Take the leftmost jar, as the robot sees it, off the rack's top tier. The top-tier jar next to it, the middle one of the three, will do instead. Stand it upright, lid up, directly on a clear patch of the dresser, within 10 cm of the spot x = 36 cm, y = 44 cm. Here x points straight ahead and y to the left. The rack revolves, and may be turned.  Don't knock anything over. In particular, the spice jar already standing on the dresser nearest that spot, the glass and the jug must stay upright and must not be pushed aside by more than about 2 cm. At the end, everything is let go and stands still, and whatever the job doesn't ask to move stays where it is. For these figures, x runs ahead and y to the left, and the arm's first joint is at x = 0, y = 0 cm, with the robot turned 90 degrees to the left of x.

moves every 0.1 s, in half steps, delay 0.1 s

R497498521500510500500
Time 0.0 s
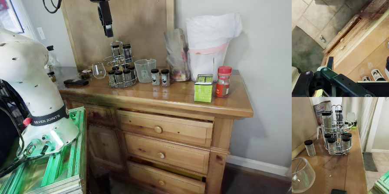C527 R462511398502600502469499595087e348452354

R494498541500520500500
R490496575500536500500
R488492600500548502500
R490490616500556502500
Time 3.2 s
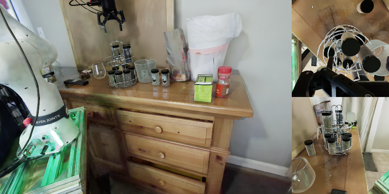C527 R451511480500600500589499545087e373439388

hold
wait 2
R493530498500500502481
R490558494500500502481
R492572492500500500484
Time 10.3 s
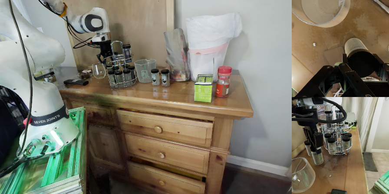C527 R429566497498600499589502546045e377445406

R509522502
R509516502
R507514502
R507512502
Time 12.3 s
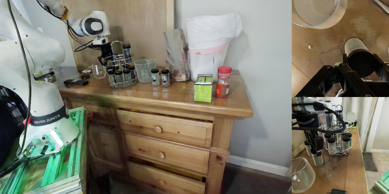C527 R430568497499600501589500545051e375446408

R500500500500500500515
R497494505500500500506
R498492507
R498490507
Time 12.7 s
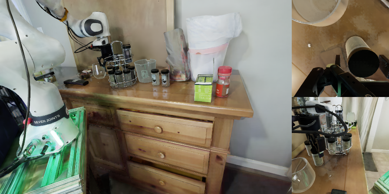C527 R430570496500600500589500545066e374447408

R500490506
R500492506
R501494504
R500496500
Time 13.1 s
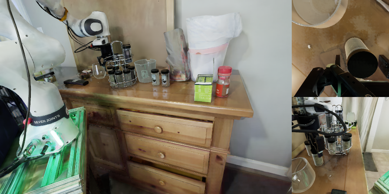C527 R430569497500600501589499546066e374447408

hold
R499474496499502502521
R497450497499500502521
R495406497499500502518
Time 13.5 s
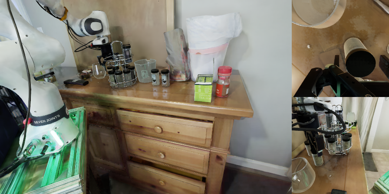C527 R431566497500600501589499545078e374446406

R493372498499500502509
R491350496
R490344494
R492394492
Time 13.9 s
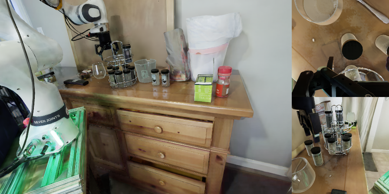C527 R431545498500600502589499546087e374443400

R495444489
R497488486496504499500
R498506484494504500500
R500510485493504498500
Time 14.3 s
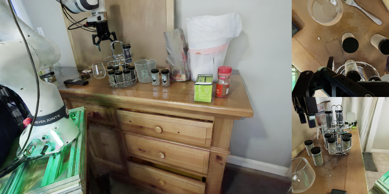C527 R430537499499600503589500546087e375441396

R502510485493504498500
R501508489
R499508494
R498506499
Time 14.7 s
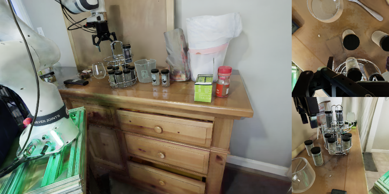C527 R430538497500600500589500545087e375441395

R496504501
hold
hold
hold
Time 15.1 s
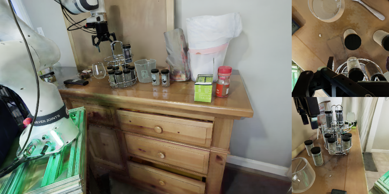C527 R430538497500600500589501545087e375441395

hold
hold
hold
hold
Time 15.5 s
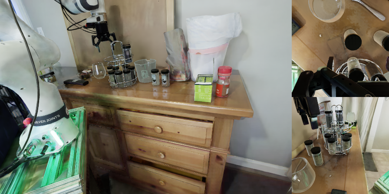C527 R430538497499600500589501545087e375441395

hold
hold
hold
hold
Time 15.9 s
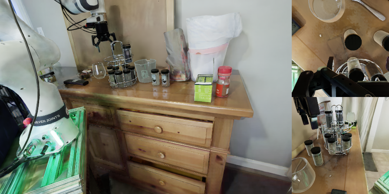C527 R430538497499600500589501545087e375441395

hold
hold
hold
hold
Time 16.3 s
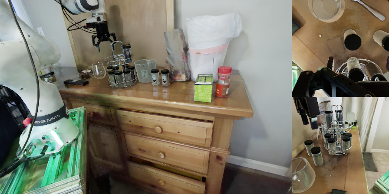C527 R430539497500600500589501545087e375441395

done
